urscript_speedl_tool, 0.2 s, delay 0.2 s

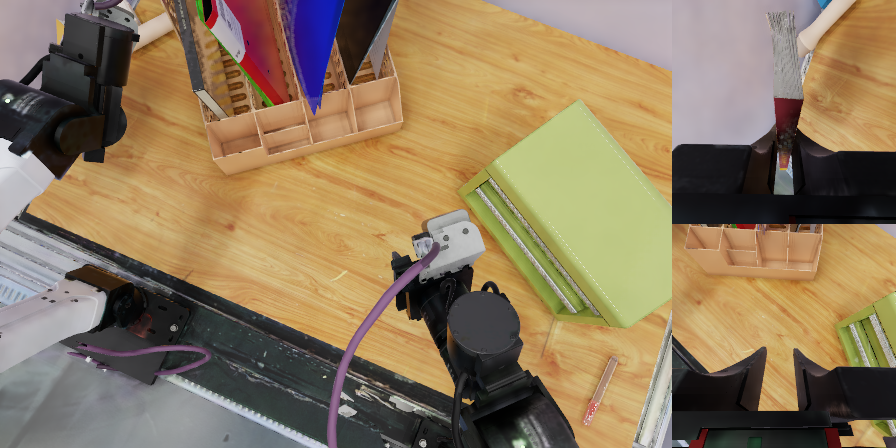R 99 561 53, -28 52 81, 95 0 32, 37. L -367 556 262, -54 60 59, 73 69 -4, 13. Camera 749, 0 99 16, 100 0 0

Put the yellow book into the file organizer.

speedl(in_tool([0.000, 0.000, 0.000, 0.00, 0.00, 0.00]), a=5) # right
rq_move(150) # right
speedl(in_tool([0.169, 0.054, -0.118, -0.07, 0.68, -0.70]), a=5) # left
rq_move(255) # left
